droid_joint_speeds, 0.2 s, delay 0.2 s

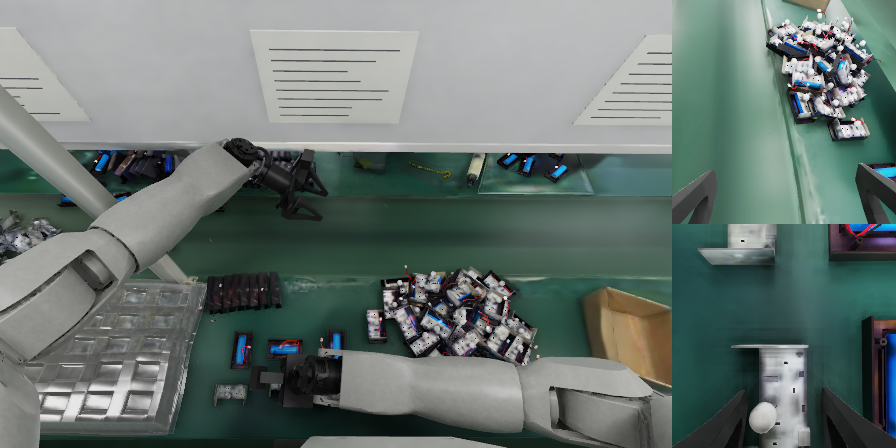R joints -26 -22 91 95 -18 -47 9, 223 169 24, 0 45 -89, 100 -1 0, 45. L joints 46 37 -66 -64 36 4 75, 592 92 218, -26 -84 -48, -95 14 28, 89. Torso joints -240. Base. Head 0 60. Camera 163 62 878, 49 -1 -87, 0 -100 1

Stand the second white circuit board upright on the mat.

[0.00, -0.01, 0.00, 0.12, 0.00, -0.04, 0.00, 0.44, 0.00, 0.00, 0.00, 0.00, 0.00, 0.00, 0.00, 0.00, 0.000, 0.000, 0.000, 0.00, 0.00, 0.00]
